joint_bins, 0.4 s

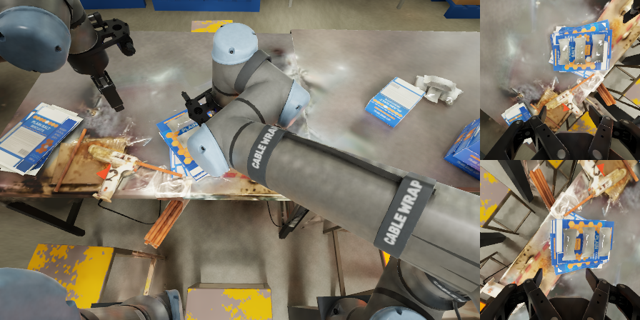R joints -42 -99 -102 -59 87 -77, 495 25 202, 16 10 -98, 81 55 19, 88. L joints -77 -89 -95 -79 93 69, 531 307 302, 10 7 -99, -82 -56 -12, 87. Camera 77 -4 744, 51 -2 -86, -2 -100 1

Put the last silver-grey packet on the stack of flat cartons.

128 128 128 128 128 128 255 128 128 128 128 128 128 254
